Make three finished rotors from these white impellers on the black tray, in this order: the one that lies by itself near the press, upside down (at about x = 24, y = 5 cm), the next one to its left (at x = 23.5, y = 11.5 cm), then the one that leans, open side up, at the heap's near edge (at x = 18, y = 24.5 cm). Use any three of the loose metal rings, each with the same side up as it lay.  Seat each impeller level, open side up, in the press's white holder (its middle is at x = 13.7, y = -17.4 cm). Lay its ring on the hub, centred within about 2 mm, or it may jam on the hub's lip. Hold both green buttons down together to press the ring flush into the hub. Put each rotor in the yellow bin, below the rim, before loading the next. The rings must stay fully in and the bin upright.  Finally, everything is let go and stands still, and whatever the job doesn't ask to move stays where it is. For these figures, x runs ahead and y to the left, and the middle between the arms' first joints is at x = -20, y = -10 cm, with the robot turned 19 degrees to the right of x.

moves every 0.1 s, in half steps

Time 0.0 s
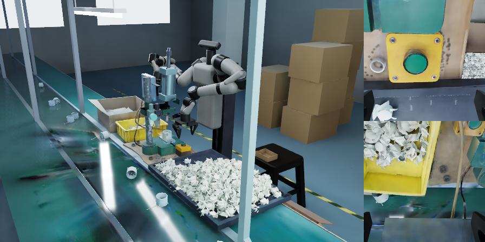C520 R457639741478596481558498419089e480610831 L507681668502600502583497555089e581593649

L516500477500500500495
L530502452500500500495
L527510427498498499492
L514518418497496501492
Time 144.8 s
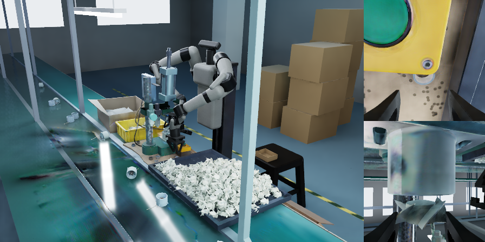C520 R479676689443548433576500435041e461605782 L494700653506599492563490423041e560597649

R500502500 L500528500500500500493
L501522498
L501518498
L501514498
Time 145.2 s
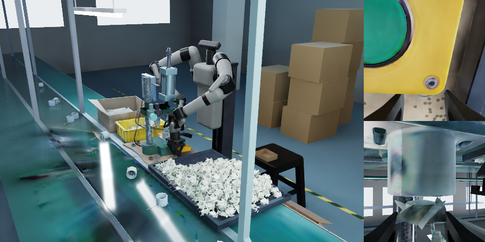C520 R479676689443547433576500435041e461605782 L495704652506599492562490423036e558600649

R500500500 L501512498
L500512500
L500512500
L501514498
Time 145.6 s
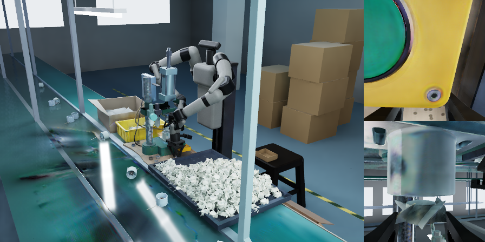C520 R479676689443547433576500435041e461605782 L495706652506599492562490423036e558601649

L501512498
L501508498
hold
hold
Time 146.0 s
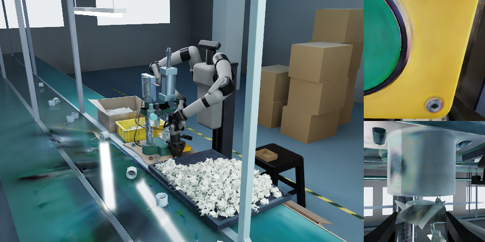C520 R479676689443547433576500435041e461605782 L495707652507599492562489423036e558602649

hold
R502502501
R502504504
R502508501
R502512501
R502514501
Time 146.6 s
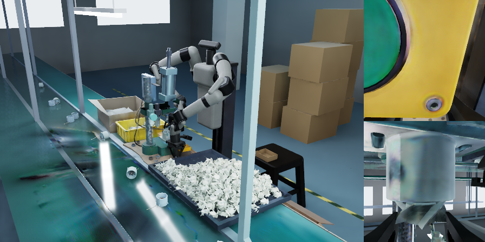C520 R479677688443547433576500435041e461606781 L495707652506599492563489423036e558602649

R503512502
R502512504
R502512504
R501512503
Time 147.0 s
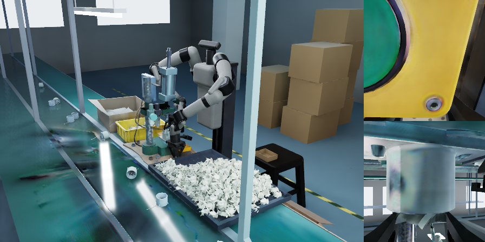C520 R479679688443547433576500435041e461607781 L495707652506599492563489423036e558602649

R502508501
R503504502
hold
hold
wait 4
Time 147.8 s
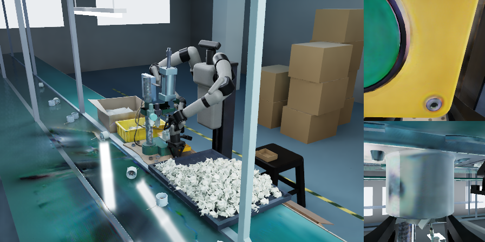C520 R480680688443547433576500435041e461608781 L495707652506599492563489423036e558602649

R502500501500502500514 L500500500500500500495
R499500502502502501514 L500500500500500500495
R500500500502500501510 L500500500500500500492
L500500500500500500492
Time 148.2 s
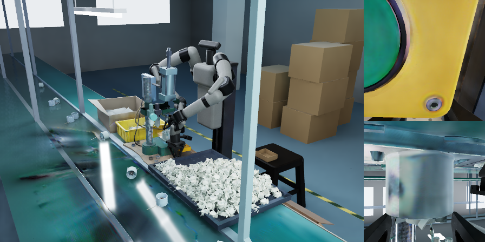C520 R480680688442547433576500435053e461608781 L495707652506599492563489423027e558602649

L500500500500500500492
L500500500500500500492
L500500500500500500492
L500500500500500500492
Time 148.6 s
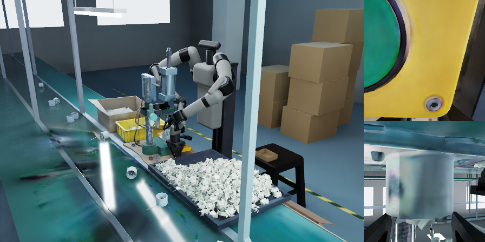C520 R480680689442547433576500435053e461608781 L495707652506599492563489423021e558602649

L502500501500500500495
L500500500500500500495
L499498502500500500506
hold
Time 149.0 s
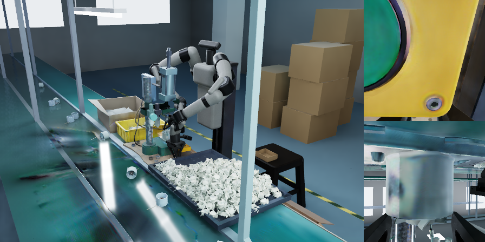C520 R480680689442547433576501435053e461608781 L495707652506599492563489423020e558602649

R513490513501502498500
R528478526502502497500
R553478526508502491500
R560486519511504491500
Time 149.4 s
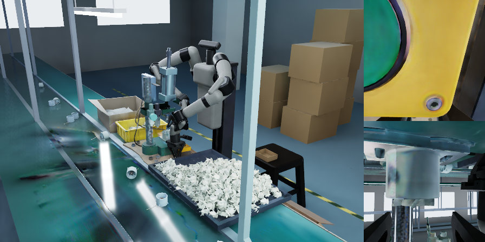C520 R487677692443552436575500434053e461607781 L495707652506599492563489423021e558602649

R562494512512504489500
R570494511513502487500 L502480501
R573492513514504486500 L502458501
R567490509512502486500e503530481 L501450503
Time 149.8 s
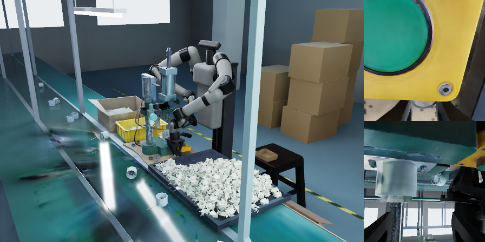C520 R500676695446562443573501432053e461610776 L494703654506600493563491423021e558600649

R567492509512502486500e505536479 L504442493498496499500
R565492510512506486500 L508434498501492498500
R545492504507502490500 L509450501502480501500
R516496498 L511474498503468502500
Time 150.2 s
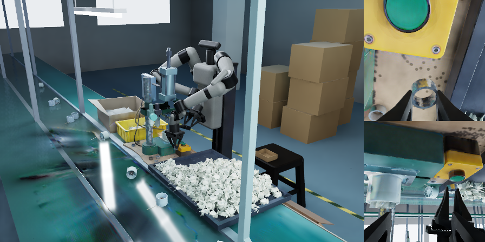C520 R511675697451570448572500431053e462616772 L493692654505600494570492429021e562593649

R494500498 L519492501506460499500
R494500498 L524494504508460498500
R497498498e499486490 L518490505506460502500
R497498498e499484490 L519492503506460502500
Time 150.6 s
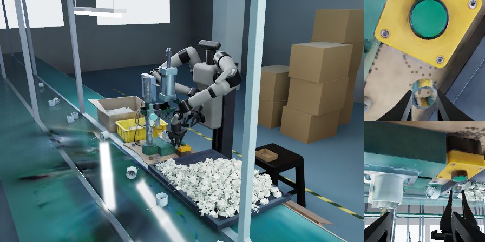C520 R510675697450570449572501430053e462615772 L496691655505600501587496451021e567591650

R498498496 L518492505507462500500
L515490503507460500500
L516490506506460499500
L518490505506462499500
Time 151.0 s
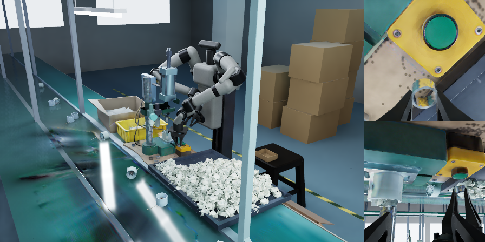C520 R510675697450570449572500431053e462613771 L498690656503600507597498477021e572589650

L516490506506462502500
Re501486488 L515490503506460502500
Re500484486 L516490506506460502500
L513488506508460503500
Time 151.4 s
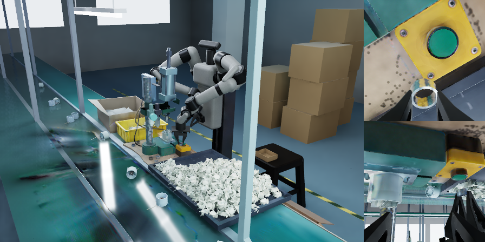C520 R510675697450570449572500431053e462612770 L501688658500599512600499505021e576587651

L513488506508460503500
L515490503506460502500
L513496531506464502500
L511500556506468502500
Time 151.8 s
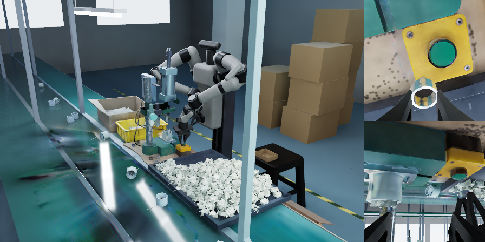C520 R510675697450570449572500431053e462612770 L503687659496599515596500529021e579586651

L501506573504484501500
Re501486488 L494510563
Re501486488 L491510557
L492508555
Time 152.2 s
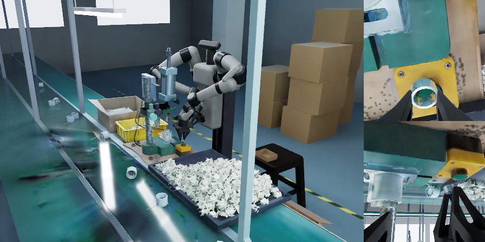C520 R510675697450570449572500431053e462610768 L502688672494599515593500536021e577588651

L498508535
L496512524
L494514520
L493516522
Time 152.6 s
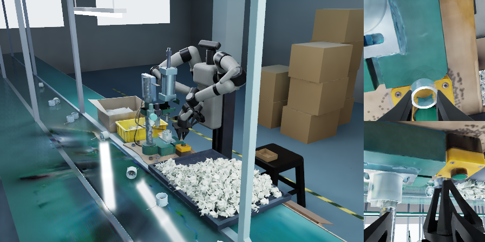C520 R510675697450570449572500431053e462610768 L501689676494599515593500536021e574590650

L494514516
Re502488489 L496510514
Re501486488 L497508508
L499510502
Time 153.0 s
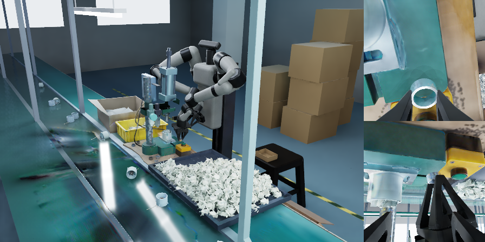C520 R510675697450570449572500431053e462609767 L500691679494599516594500535021e572592650

L500514500
L500514500
L500512500
L501508498
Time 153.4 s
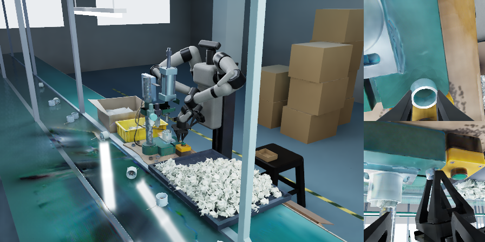C520 R510675697450570449572500431053e462608767 L500693679494598516593500536021e571593649

L501506498
L501504498
hold
hold
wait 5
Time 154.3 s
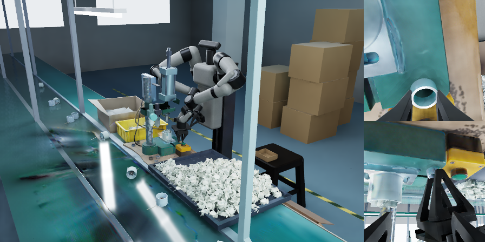C520 R510675697450570449572500431053e462608767 L500693679494599516593500536021e571593649

R500500500500500500495 L500500500500500500515
R500498500500500500495 L500500500500500500515
R500500500500500500492 L500500500500500500511
R500500500500500500492
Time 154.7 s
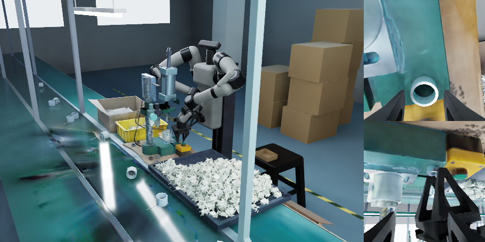C520 R510675697450570449572500430044e462608767 L500693678494599516593500536034e571593649

R500500500500500500492
R500500500500500500495
hold
hold
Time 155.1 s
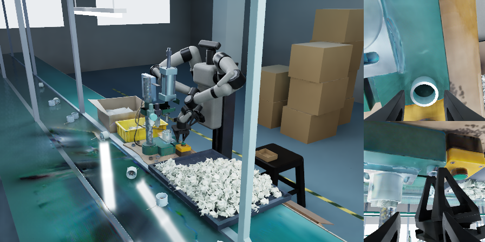C520 R510675697450570449572500430037e462608767 L500693678494599516593500536034e572593650

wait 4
R492506483499496502500 L503474492503498502500
R483514467499494502500 L506450484507498504500
R473524451498490503500 L516456465519492508500
R470528441496488502500 L516474451527488513500
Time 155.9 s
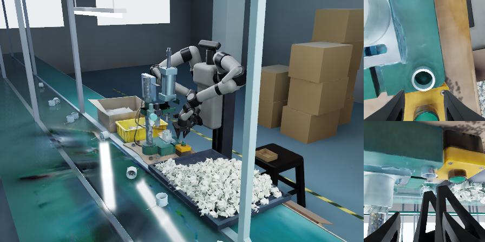C520 R506679690452569445575500434037e462608766 L500687676488596526593501537034e578589651

R480520462498492503500 L521496458517490507500
R485516468499494502500 L528502461518488505500
R490518462499490502500 L524492468528490512500
R487512469 L524486453533486515500
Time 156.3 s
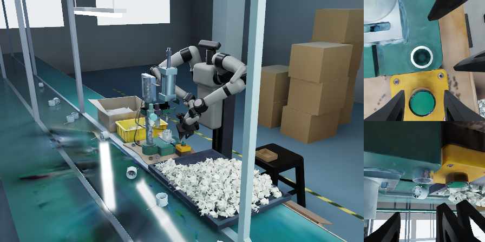C520 R502683683453567442578501438037e463609765 L504686670479589541590501543034e585587652

R495504489 L524482446530484513500
R506498499 L511468473532488514500
R506498499 L501456484532490517500
R506498499 L496448488531490518500
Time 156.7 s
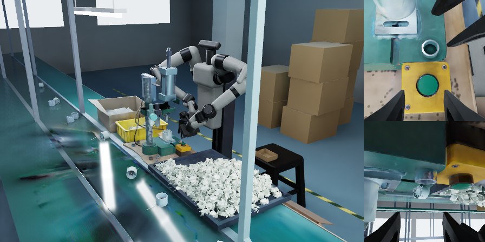C520 R501683683453567442579502438037e463609764 L505679665466574558587501550034e590587653

R506498499 L497452486529490517500
R504498498 L499470490518494509500
L499474490514494507500
L496468495518494509500
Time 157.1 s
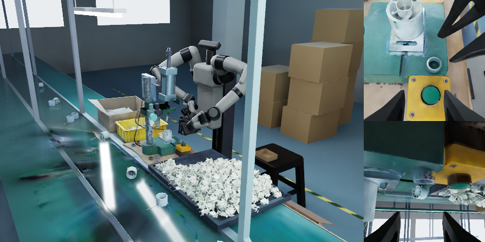C520 R501683683453567442579502438037e463609764 L504673664457562566584501554034e591587653

L497468491517494511500
L501476491512496508500
L502482494511496505500
L500482493508496506500
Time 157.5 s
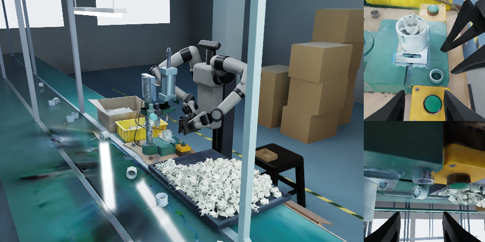C520 R502683683454567442579501439037e463609764 L504669663452553570582500557034e592587653

L498484492507498504500
L500484493507498504500
L499484494507498504500
L501484496507498504500
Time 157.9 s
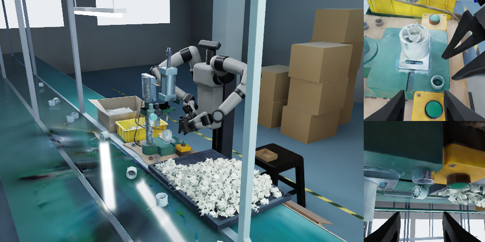C520 R502683683454567442579501439037e463609764 L503667663450548572582500558034e592588653

L500486493505498503500
L500492493
L501494496
L501494496
L501494496
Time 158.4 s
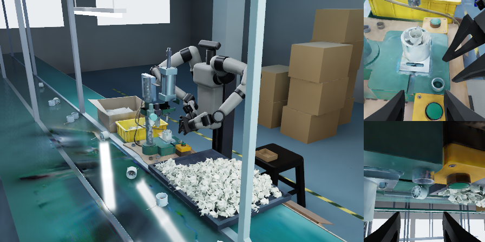C520 R502683683454567442579501439037e463609764 L503666663449547572581499558034e592588653

L501494496
L501496496
hold
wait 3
R496510495493500503500
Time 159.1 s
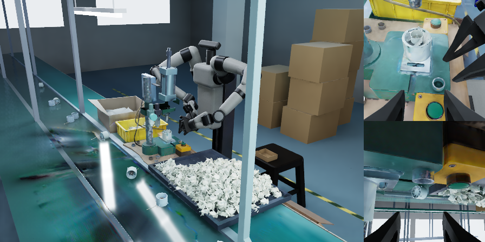C520 R502683682454567441579501439037e463610764 L503665662449547572581500558034e592587653

R491520489487500508500
R488528485485502512500
R489530491488502511500
R493520493490502508500
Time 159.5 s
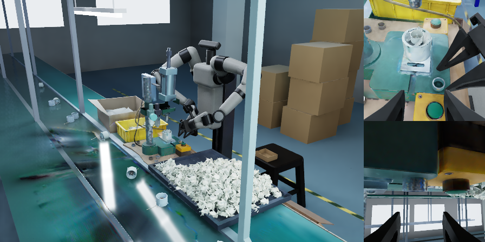C520 R501687679451558435579500439037e464615762 L503665662449547572581500558034e592587653

R492518497494502506500e504534508
R491516499496502507500e504532512
R490518501497502505500
R483516500498504506500
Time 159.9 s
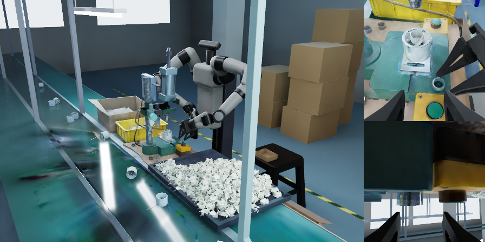C520 R501690678450554433580500440037e465620763 L503665662449547572581500558034e592587653

R488510499
R492510502
R494510498
R492512497
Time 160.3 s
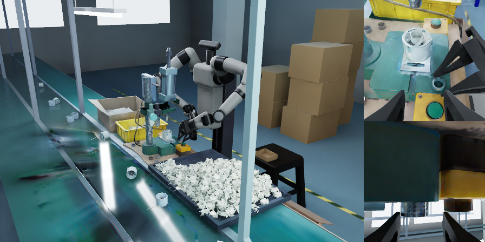C520 R500692678448554433579501439037e465622763 L503665662449547572581500558034e592587653

R494508498
R496502499e500510507
R496500499e499508509
R494502501
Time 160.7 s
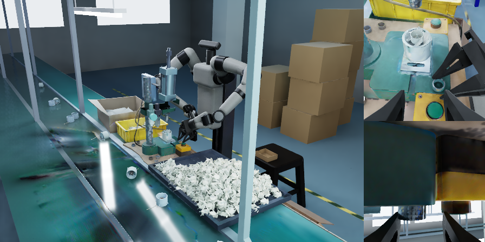C520 R500692677448554433579500439037e466623763 L503665662449547572581500558034e592587653

R492504504
R493502503
R495500504
R496500502
hold
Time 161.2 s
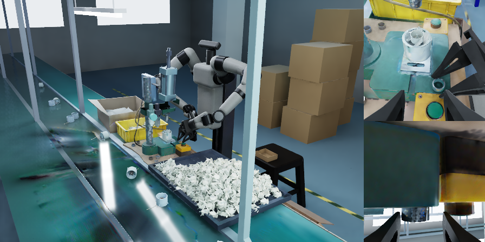C520 R500692677448553433579500439037e466623763 L503665662449547572581500558034e592587653

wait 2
R500500500500500500495
R500500500500500500495
R500500500500500500492
R500500500500500500492
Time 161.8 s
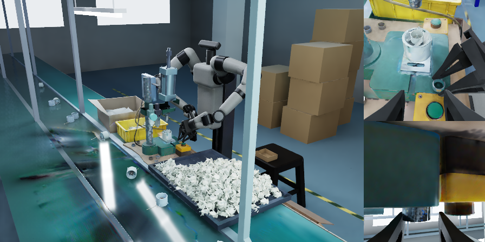C520 R500692677448553433579500439028e466623763 L503665662449547572581500558034e592587653

R500500500500500500492
R500500500500500500492
R500500500500500500492
R500500500500500500492
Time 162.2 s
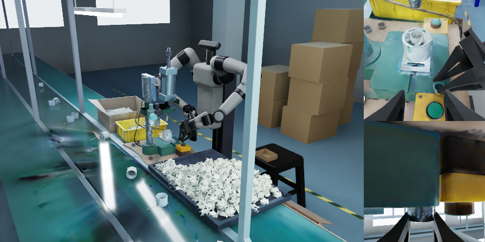C520 R500692677448553433579500439020e466623763 L503665662449547572581500558034e592587653

R500500500500500500495
R500500500500500500495
R500500500500500500506
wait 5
R501474503
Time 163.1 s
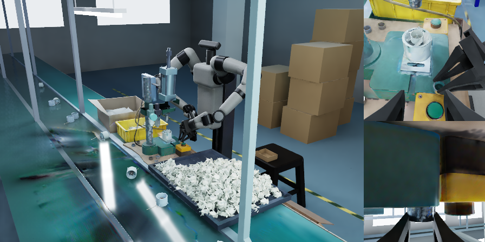C520 R500692677448553433579500439020e465622763 L503665662449547572581500558034e592587653

R499448504
R499426504
R496420502
R482422517
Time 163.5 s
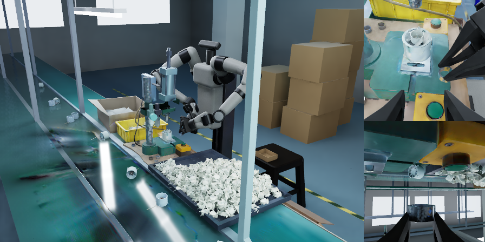C520 R500678679449553433579500439020e463614766 L503665662449547572581500558034e592587653

R467428531500504500500e485444555
R447460544502508501500e488456572
R443486546500506500500
R445498545500504500500
